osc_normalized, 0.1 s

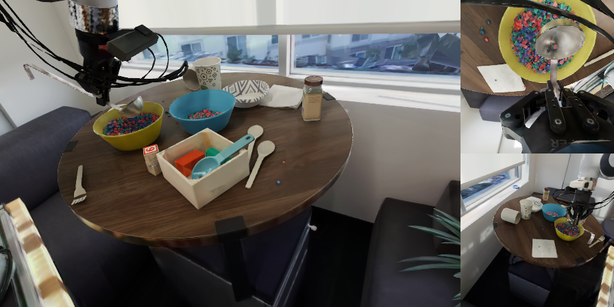R 391 65 122, -19 30 -94, -86 -51 1, 12. Camera 227 -583 354, 51 62 -60, 71 -70 -11

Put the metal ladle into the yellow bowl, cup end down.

[0.000, 0.000, 0.000, 0.000, 0.000, 0.000, 0.99]
